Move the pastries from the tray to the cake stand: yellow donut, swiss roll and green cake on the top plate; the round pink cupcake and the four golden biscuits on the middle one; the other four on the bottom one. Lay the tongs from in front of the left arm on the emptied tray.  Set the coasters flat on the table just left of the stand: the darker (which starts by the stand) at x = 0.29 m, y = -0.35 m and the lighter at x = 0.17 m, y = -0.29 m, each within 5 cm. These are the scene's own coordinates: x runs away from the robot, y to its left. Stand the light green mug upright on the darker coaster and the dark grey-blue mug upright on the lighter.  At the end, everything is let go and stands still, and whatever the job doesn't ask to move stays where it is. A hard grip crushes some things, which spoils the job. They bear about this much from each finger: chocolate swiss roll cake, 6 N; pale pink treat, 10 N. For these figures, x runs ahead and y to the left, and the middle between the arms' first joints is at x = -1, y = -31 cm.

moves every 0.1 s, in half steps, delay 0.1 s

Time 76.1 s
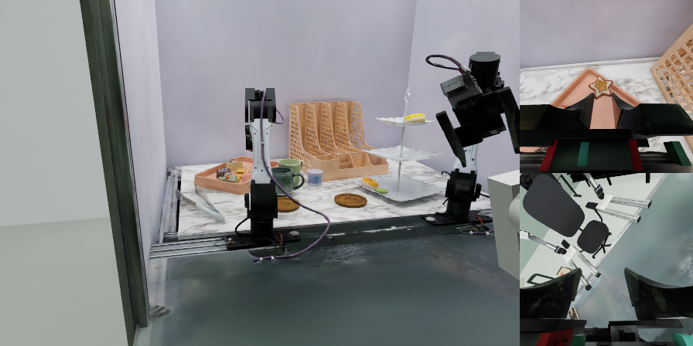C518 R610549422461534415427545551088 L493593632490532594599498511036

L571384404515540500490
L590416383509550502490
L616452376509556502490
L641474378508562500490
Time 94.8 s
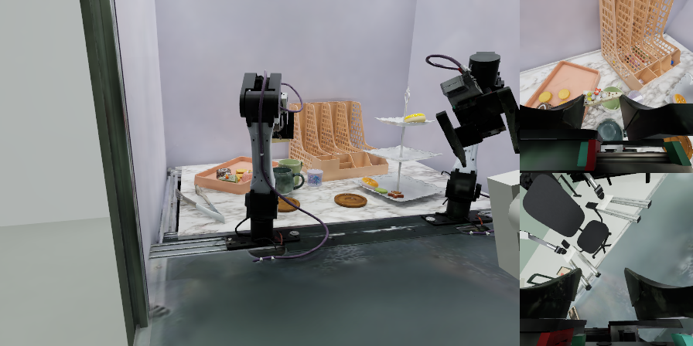C518 R610549422461534415427545551088 L520575583526524594597495475065

L655540402508546498500
L653556404504544499500
L650572407499542502500
L647570404499540502500
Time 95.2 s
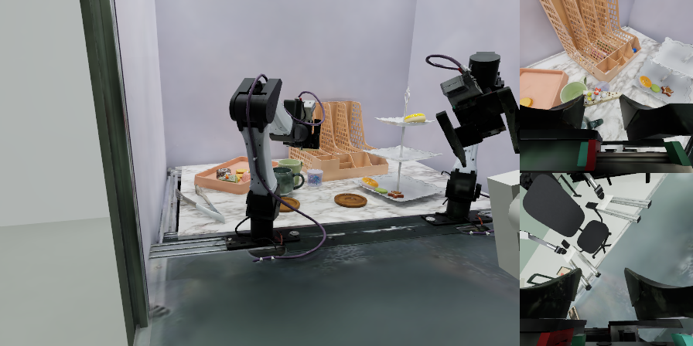C518 R610549422461534415427545551088 L546579567550520584586495450065

L645564404500538502500
L641562403502536501500
L639560404504536499500
L635552413507534496500
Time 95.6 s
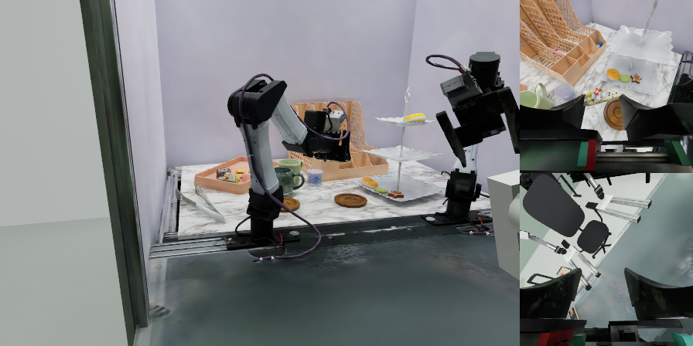C518 R610549422461534415427545551088 L571586551569519569571496430065

L633544422511532493500
L620544443511526493500
L610542462511520493500
L602526503510512491500
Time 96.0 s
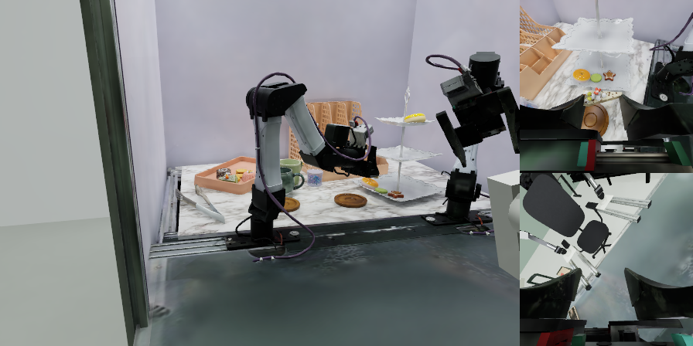C518 R610549422461534415427545551088 L591595538582518555556497417065

L601510533510504489500
L595506549508500492500
L588514548507500494500
L566534535
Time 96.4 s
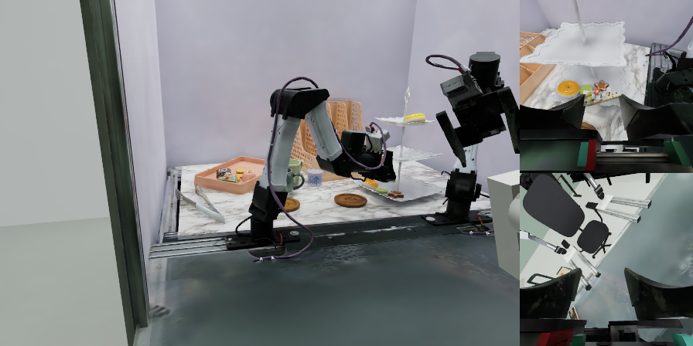C518 R610549422461534415427545551088 L606597542584513552553497415065

L552552526
L535564516
L530562511
L516564504499500504500
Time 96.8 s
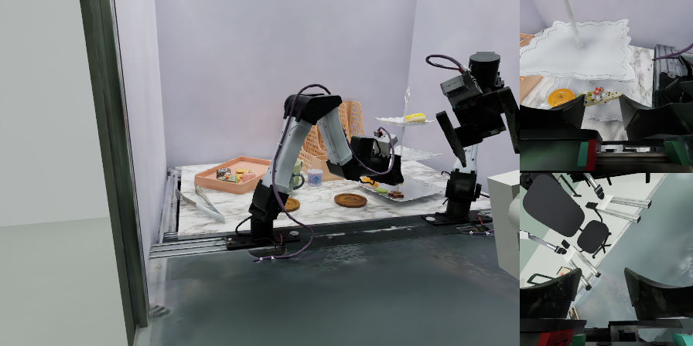C518 R610549422461534415427545551088 L614603547584513552553497415065

L503566497498500507500
L499552494
L499538494
L499528494
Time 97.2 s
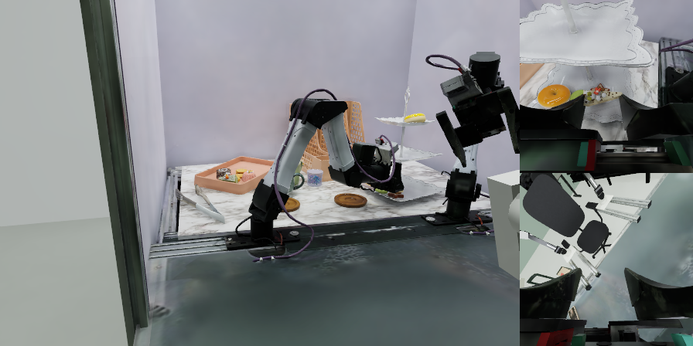C518 R610549422461534415427545551088 L614609548584515552553497415065

L499526494
L499528494
L499528494
L499524494
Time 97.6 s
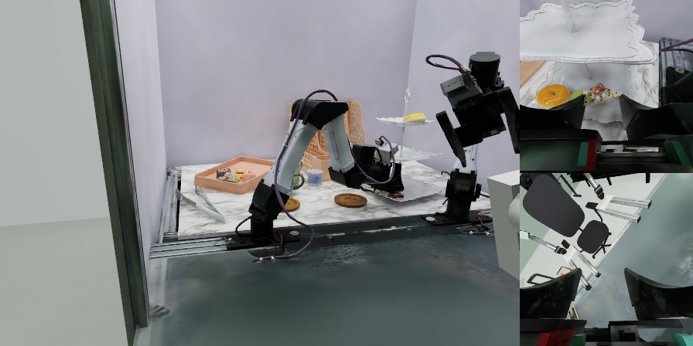C518 R610549422461534415427545551088 L615609548584515552553498415065

L499514494
L499504496
hold
L496502499
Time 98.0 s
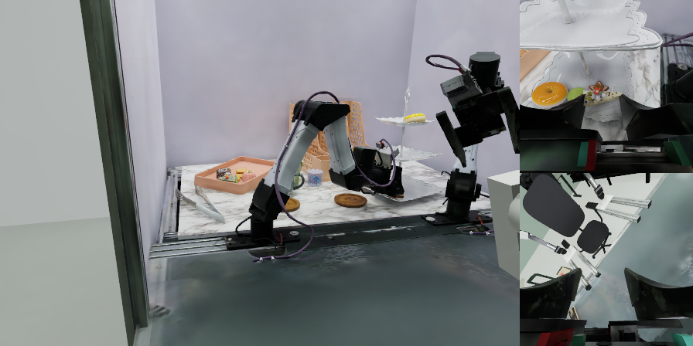C518 R610549422461534415427545551088 L615612547584516552553498415065

L496504499
L496504499
hold
hold
hold
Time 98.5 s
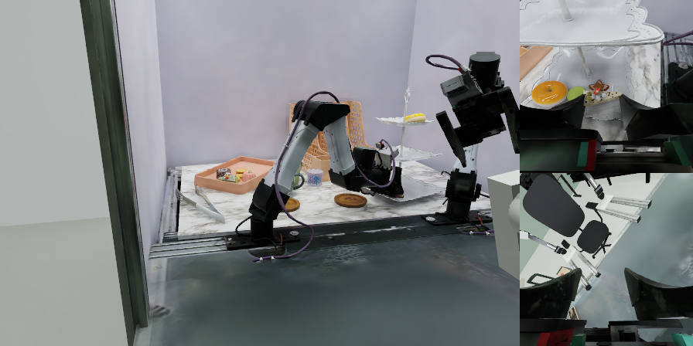C518 R610549422461534415427545551088 L614613547584516552553498415065

L500498500500500500516
L500498500500500500516
L500498500500500500512
hold
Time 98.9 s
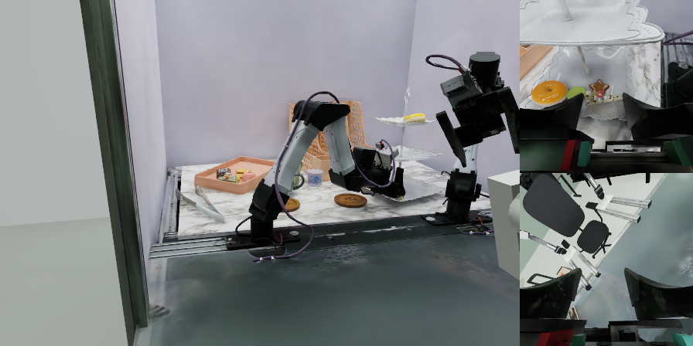C518 R610549422461534415427545551088 L614613547584516552553498415080

hold
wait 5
L490450494504500493500
L481400490511500485500
L468386479511500485500
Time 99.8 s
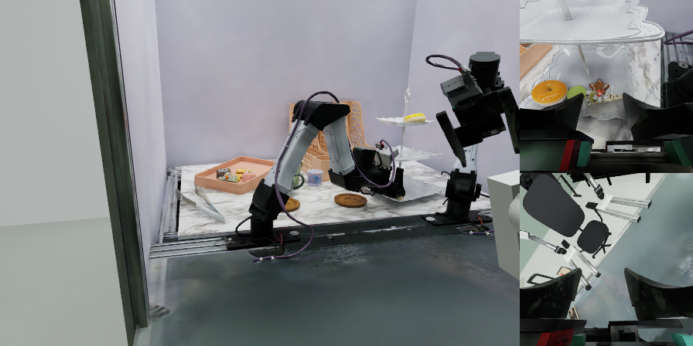C518 R610549422461534415427545551088 L613612546584517552553498415080

L463384476509500485500
L441418463504500493500
L422462451
L389486445494494508500
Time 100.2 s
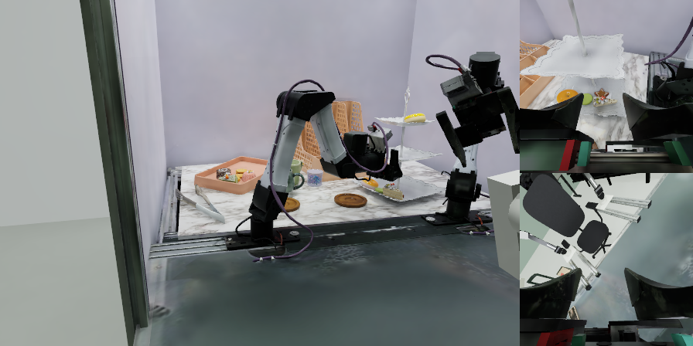C518 R610549422461534415427545551088 L607595542585506553553499415080

L372482449493488506500
L351460473493476504500
L337446499492464502500
L324456531487454505500
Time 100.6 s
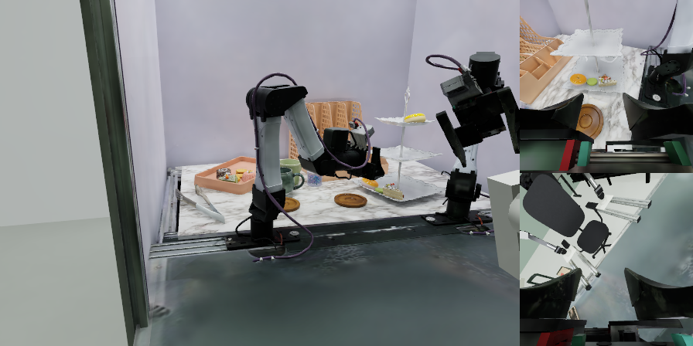C518 R610549422461534415427545551088 L587589533582508557557499418080

L314484555482448511500
L317510576477448514500
L326526589473450517500
L334554595467454518500
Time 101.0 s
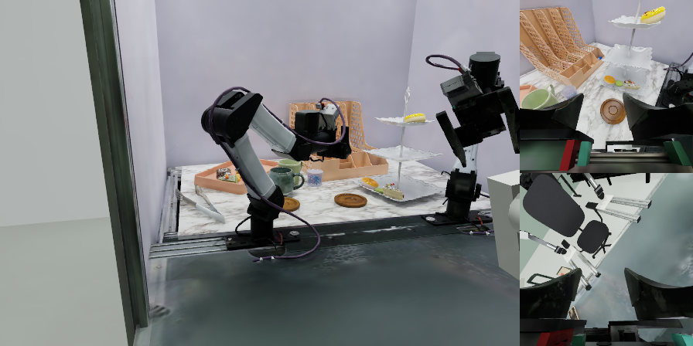C518 R610549422461534415427545551088 L563575541567502574574498433080

L344566594463460517500
L350544593470466512500
L354518594479468505500
L354496594486470503500
